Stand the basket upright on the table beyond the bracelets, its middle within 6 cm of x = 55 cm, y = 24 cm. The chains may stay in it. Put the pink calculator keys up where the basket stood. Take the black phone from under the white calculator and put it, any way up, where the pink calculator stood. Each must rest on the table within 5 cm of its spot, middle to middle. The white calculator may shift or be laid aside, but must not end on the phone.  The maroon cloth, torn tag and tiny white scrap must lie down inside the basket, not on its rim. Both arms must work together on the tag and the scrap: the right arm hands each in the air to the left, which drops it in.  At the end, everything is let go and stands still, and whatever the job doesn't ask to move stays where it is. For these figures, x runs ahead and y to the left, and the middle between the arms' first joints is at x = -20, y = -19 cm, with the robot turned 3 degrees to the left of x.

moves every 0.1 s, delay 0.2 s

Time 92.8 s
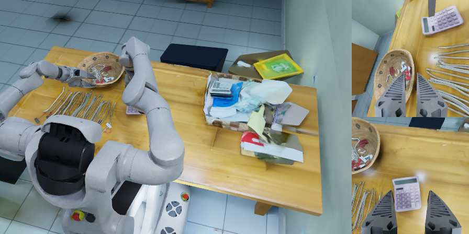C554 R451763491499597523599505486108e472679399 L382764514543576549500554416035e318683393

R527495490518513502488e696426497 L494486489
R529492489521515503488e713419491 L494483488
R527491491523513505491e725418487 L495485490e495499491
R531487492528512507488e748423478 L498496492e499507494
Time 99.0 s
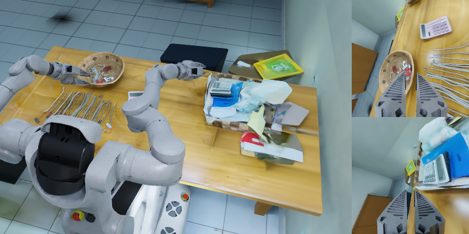C554 R535752521562552559500575434022e463694389 L378755509543577548500553415035e314681387

R493495489507496500500e630566475
R493495489507496500500e630566475
R493495489506496500500e630566475
R493495489506496500500e630566475
R493495489506496500500e630566475
R493495489506496500500e630566475
R493495489506496500500e630566475
R493495489506496500500e630566475
R494495489506496500500e630566475
R493495489506496500500e630566475
R486498506501498500500
R472497512501497501500
R466495516501496501500
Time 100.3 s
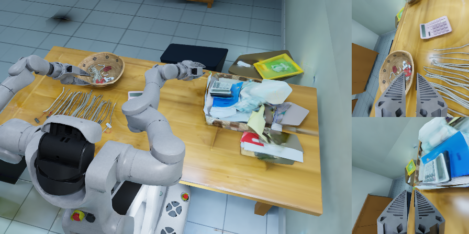C554 R534752521561552559500575434022e463694389 L378755509543577548500553415035e314681387

R466494514502496501500
R466496512501496501500e493489503
R466497511501496501500e491488503
R464494512502495500500
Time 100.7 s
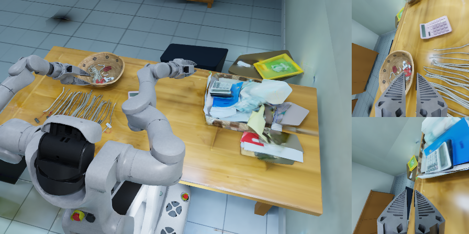C554 R521752526558553562501576435022e463693390 L378755509543577548500553415035e314681387

R465495510501495500500
R466497508501496500500
R465497506501496500500
R467497505501496500500e493496499
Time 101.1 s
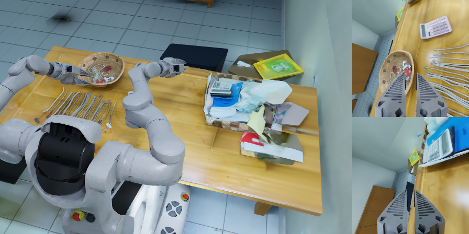C554 R504752530552553567504577436022e461690391 L378755509543577548500553415035e314681387

R467497504500496500500e493497498
R465503500500496501500
R466502499500496501500
R468501499500496501500
